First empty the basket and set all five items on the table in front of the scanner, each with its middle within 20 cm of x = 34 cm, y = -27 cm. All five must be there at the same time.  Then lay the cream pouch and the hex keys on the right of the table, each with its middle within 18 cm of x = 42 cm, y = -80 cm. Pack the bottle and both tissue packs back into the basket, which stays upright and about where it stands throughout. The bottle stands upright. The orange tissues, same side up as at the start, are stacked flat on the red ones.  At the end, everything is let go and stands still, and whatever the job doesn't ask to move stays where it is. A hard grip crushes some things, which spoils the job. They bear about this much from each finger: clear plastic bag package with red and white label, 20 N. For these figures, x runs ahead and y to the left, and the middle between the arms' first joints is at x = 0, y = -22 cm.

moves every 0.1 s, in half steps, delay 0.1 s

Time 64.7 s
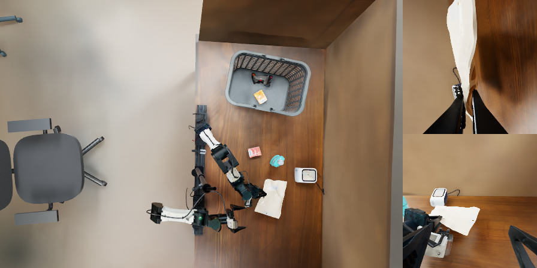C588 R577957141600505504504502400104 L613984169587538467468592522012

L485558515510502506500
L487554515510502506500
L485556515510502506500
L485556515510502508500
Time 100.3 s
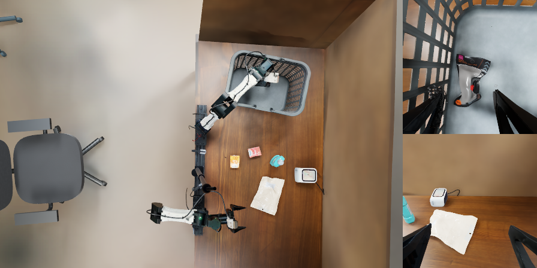C588 R577957141600505504504502400104 L609974341544590506492510401066

L492530506496494504500
L492526506496494504500
L492526506496494504500
L492526506496494504500
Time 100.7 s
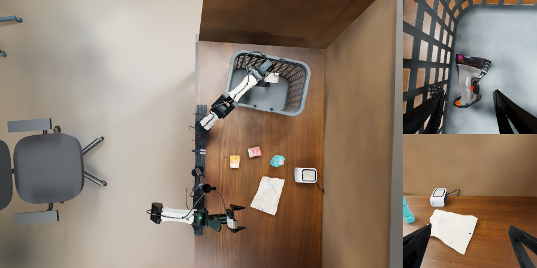C588 R577957141600505504504502400104 L609975341544590505492510401066

L492524506496494504500
L494516504498496504500
L496508502
hold
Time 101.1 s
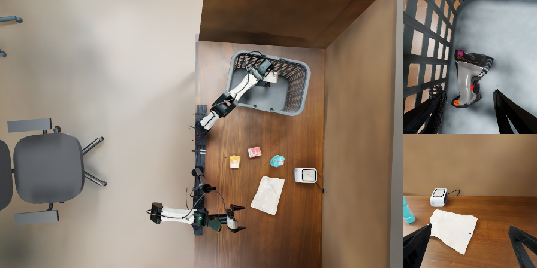C588 R577957141600505504504502400104 L608978342542591505494508401066

hold
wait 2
L500526500
L498548498500504500500
L494550494
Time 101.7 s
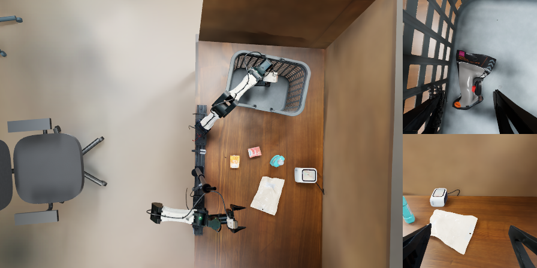C588 R577957141600505504504502400104 L608981342543590506495510401066

L494550494496504502500
L498542498
L500538498
L500534496
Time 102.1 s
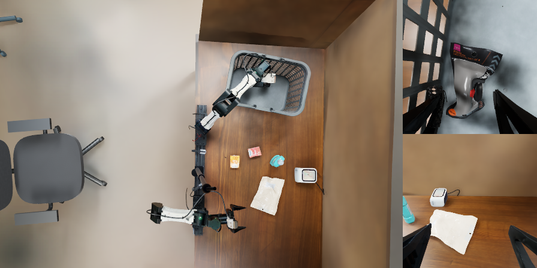C588 R577957141600505504504502400104 L607988342542591506495509401066

L502526496
L502522496
L502520498
L500522496
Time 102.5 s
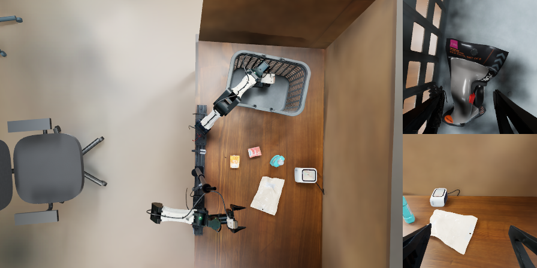C588 R577957141600505504504502400104 L607992342542590506495509401066

L500524494
L498522494
L500516496498504500460
L500510496498504500460
